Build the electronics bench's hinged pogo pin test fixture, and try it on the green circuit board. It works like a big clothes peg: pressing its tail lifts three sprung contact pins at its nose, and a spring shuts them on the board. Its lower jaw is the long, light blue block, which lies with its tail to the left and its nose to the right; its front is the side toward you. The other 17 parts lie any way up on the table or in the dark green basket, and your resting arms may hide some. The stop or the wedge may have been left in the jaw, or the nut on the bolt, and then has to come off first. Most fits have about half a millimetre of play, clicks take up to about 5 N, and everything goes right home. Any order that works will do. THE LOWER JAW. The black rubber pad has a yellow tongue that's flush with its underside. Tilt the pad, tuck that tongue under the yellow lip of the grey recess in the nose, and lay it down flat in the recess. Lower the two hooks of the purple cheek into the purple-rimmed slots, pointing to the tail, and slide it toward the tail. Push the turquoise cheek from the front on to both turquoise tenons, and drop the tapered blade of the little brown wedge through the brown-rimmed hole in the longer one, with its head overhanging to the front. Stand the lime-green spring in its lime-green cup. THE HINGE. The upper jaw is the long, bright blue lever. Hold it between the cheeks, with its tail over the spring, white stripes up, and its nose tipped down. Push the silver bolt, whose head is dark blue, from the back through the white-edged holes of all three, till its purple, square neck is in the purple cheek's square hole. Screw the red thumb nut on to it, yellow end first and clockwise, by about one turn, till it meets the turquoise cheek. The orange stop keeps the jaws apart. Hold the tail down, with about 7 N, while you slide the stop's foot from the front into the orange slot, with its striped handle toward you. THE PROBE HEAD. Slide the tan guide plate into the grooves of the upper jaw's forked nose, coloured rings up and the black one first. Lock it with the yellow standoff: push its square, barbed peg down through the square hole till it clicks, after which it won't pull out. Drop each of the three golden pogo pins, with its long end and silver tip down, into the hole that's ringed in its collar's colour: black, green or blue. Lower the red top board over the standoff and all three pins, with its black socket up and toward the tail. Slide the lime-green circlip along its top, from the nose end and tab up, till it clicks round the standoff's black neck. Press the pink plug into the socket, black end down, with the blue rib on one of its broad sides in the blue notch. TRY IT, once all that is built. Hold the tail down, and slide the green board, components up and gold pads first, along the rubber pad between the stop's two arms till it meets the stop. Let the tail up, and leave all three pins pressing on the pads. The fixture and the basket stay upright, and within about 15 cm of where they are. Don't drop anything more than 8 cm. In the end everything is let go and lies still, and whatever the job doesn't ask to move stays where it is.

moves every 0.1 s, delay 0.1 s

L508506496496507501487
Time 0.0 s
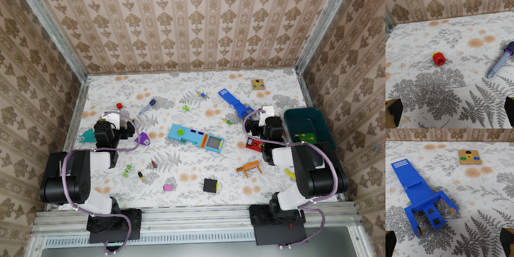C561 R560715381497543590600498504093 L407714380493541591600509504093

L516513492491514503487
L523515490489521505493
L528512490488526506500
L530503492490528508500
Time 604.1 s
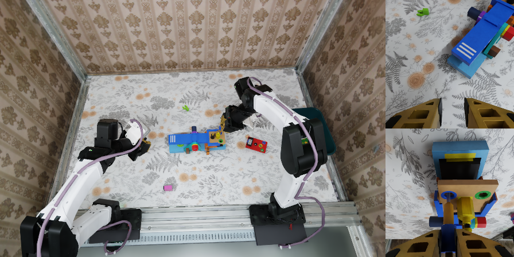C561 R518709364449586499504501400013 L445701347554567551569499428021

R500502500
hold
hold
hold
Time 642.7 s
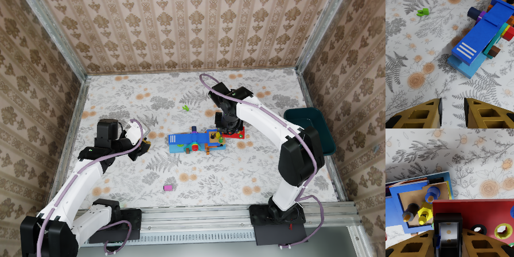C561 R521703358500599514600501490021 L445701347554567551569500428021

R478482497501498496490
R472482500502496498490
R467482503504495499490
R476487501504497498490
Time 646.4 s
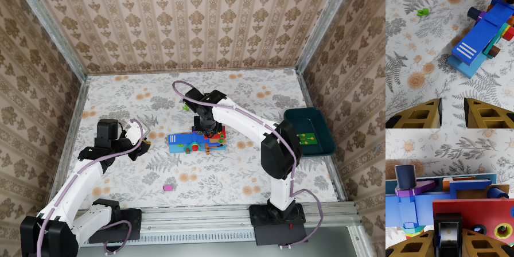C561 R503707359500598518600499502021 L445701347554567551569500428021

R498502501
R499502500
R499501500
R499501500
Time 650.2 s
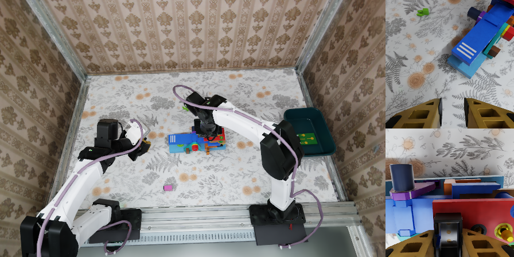C561 R503711359499598519600501504021 L445701347554567551569500428021

R500503499
R500503499
R500503499
R500503499
R500503499
R500503499
R500503499
R500503499
R500503499
R500503499
R501503499
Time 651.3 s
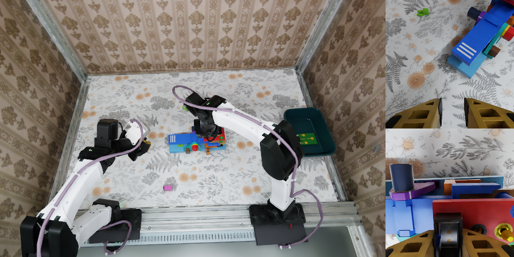C561 R503711359499598519600500504021 L445701347554567551569500428021

R500503499
R499499500500500501490
R497495502501500502490
R497494502501500502514
R497494502501500502512
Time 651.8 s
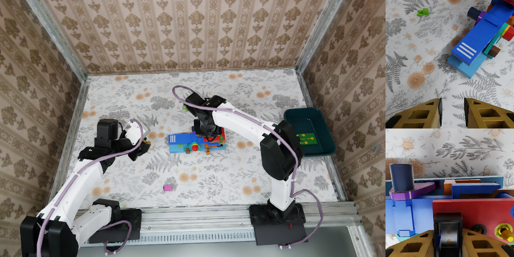C561 R503711359499598519600500504023 L445701347554567551569500428021

R497495501501500502509
R497495501
R501490497499500500500
R504485492498500498500
R502478493499500499500
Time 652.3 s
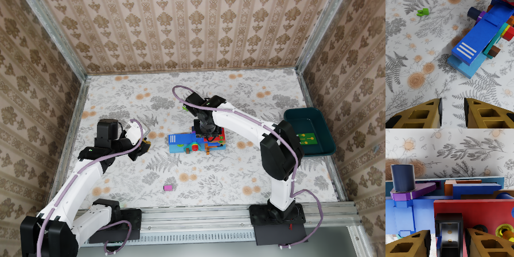C561 R503711358499598519600500504032 L445701347554567551569500428021

R499471495
R499474498
R501480499
R504487497
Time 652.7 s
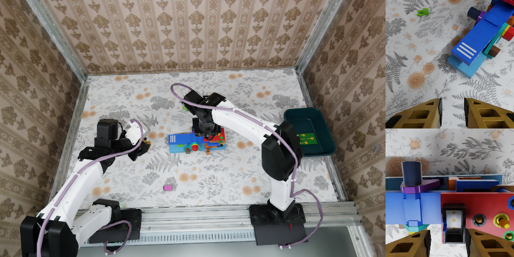C561 R502707358499598519600500505032 L445701347554567551569500428021

R504488497
R503488499
R502488499
R501489500
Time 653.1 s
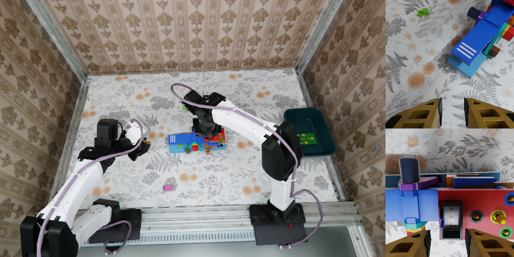C561 R503706357500598518600499505032 L445701347554567551569500428021

R501491500
R501496500
hold
hold
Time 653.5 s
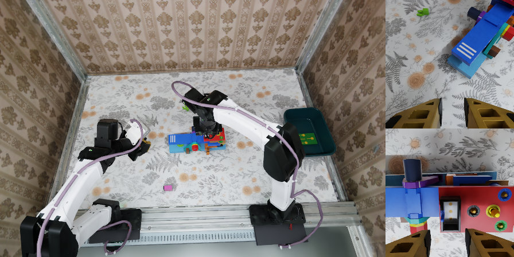C561 R503704357499598519600500505032 L445701347554567551569500428021

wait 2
R491490509504494505500
R483479518507489509500
R475475530511485512500
R470476537514482513500
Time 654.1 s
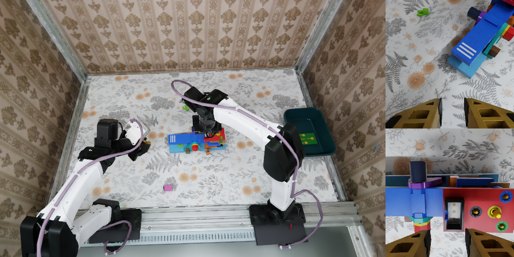C561 R500700359494597522599504510032 L445701347554567551569500428021

R474484536513485511500
R476494541514485510500
R475501546515484510500
R476506547515484509500
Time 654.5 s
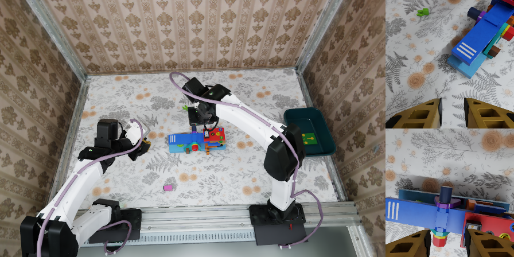C561 R494694368481593532597512523032 L445701347554567551569500428021

R477515550515484507500
R477525552515484505500
R478531552514484504500
R483539550514484502500
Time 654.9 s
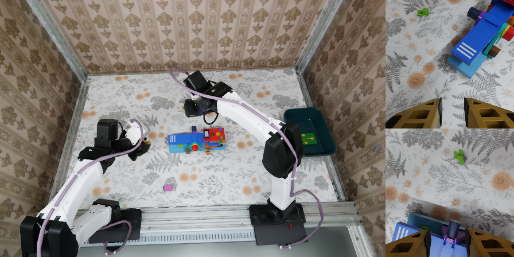C561 R489695380471586542592514536032 L445701347554567551569500428021

R488544547513484501500
R491542540511487500500
R491542537511487500500
R491542534511487500500
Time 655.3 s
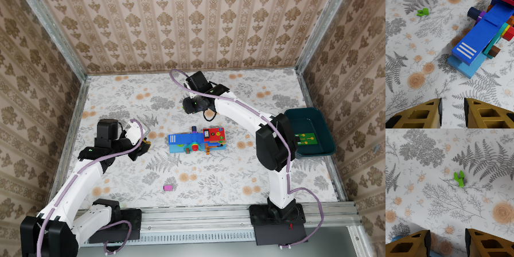C561 R487703390466582547588510546032 L445701347554567551569500428021

R492544532511488500500
R494546530510489499500
R496545525508490499500
R497541520506491499500
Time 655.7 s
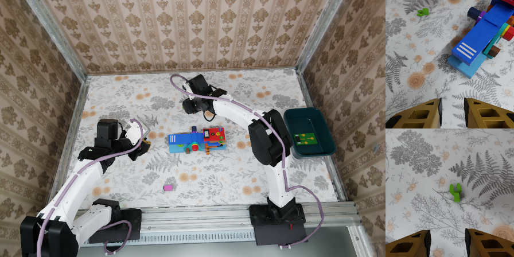C561 R486712397464579550585506553032 L445701347554567551569500428021

R498534515505493499500
R497532514505494500500
R497531513505494500500
R497533513504494500500
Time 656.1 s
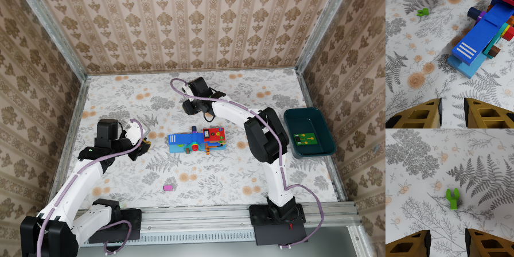C561 R485716399462577551583503556032 L445701347554567551569500428021

R499534511503495499500
R500533510502496499500
R500532508501496499500
R501532508501496499500
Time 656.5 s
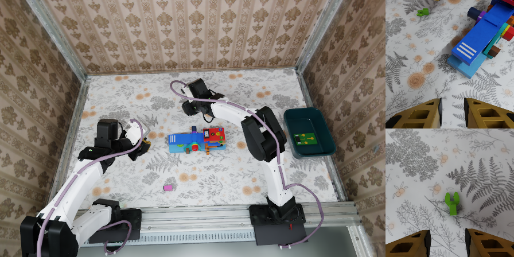C561 R485719401461576552582502558032 L445701347554567551569500428021

R501531507501496499500
R501527507501496500500
R501525506501497500500
R501524506501497500500
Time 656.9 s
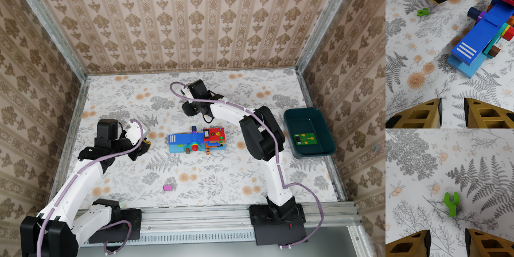C561 R484720401461576552581502558032 L445701347554567551569500428021

R502525505500497500500
R502525505500497500500
R502522504
R500512503
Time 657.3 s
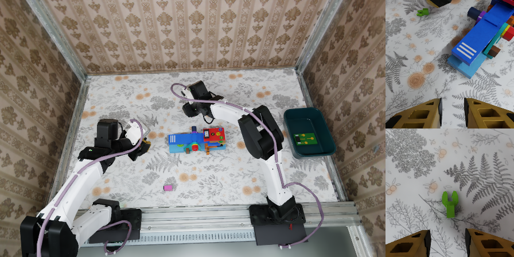C561 R486727402462578550581502559032 L445701347554567551569500428021

R497500503502498501500
R496494503503499501500
R497495502
R499497500
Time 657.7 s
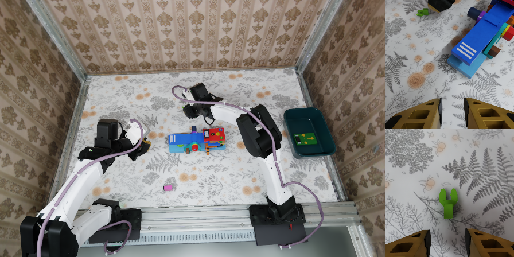C561 R485727402460576551579501561032 L445701347554567551569500428021

R500498499
R500498499
R500498499
R500498499
R500498499
R500498500
hold
hold
R501498500
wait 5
R497504504
R494508508499499500500
R492511511
R491516511
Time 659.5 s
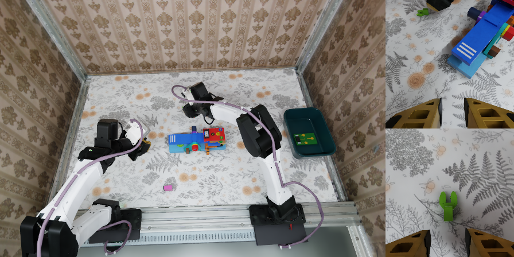C561 R484726404459575552579501561032 L445701347554567551569500428021

R493523506
R496523504498499498500
R495520505
R495517507
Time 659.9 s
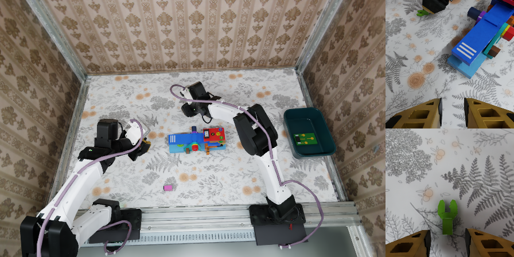C561 R483730406460576551579501561032 L445701347554567551569500428021

R494515507
R496515506
R496515505
R497513504
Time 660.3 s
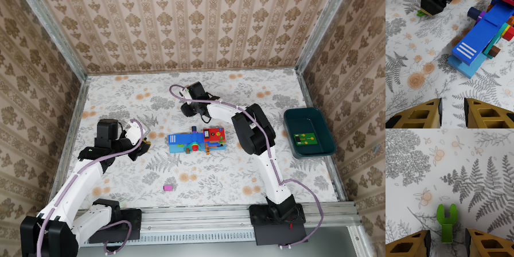C561 R482731407460576551579501561032 L445701347554567551569500428021

R497512504
R497511503
R497511503
R497511503
R497512503
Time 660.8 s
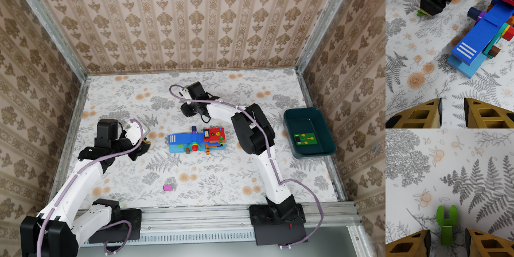C561 R482731407460576551579501561032 L445701347554567551569500428021

R498510502
R499506501
hold
R498497502
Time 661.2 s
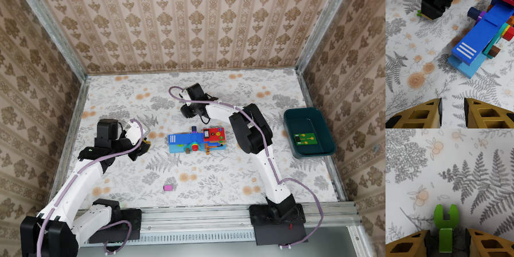C561 R482735407461577550579501561032 L445701347554567551569500428021

R499497501
R499498501
hold
hold
R499499501500500500468
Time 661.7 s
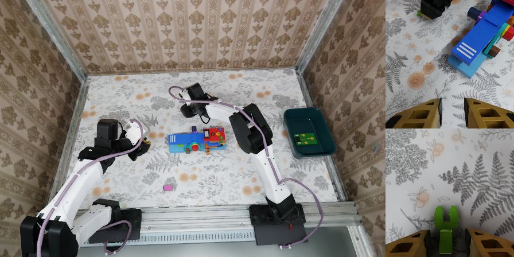C561 R481734408461577550579501561023 L445701347554567551569500428021

R499499501500500500468
R499499500500500500487
R500501499500500500492
R500501499499500500492
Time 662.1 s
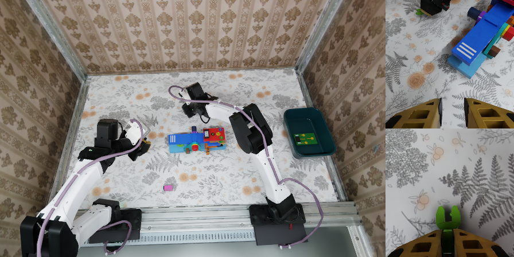C561 R481734408460577550579501561009 L445701347554567551569500428021

R500502499499500500492
R500502499
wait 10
R505498488495495496492
R509495477489489493492
R517485472489482491492
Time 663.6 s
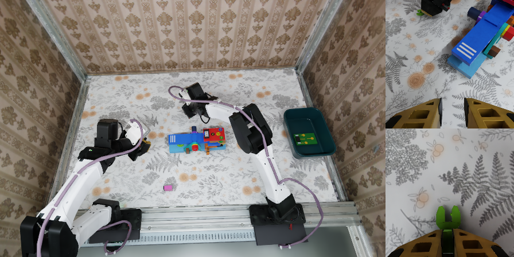C561 R481734407461579548578500563009 L445701347554567551569500428021

R524475469489478491492
R536464465490475492492
R546452465492473494492
R552442463495473497492
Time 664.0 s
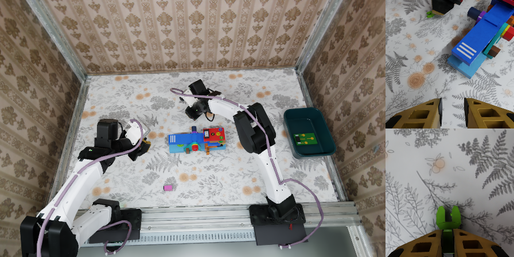C561 R489731399461587530563501578009 L445701347554567551569500428021

R554438458497472499492
R547449452497474501492
R539461451496476501492
R533471450495478502492
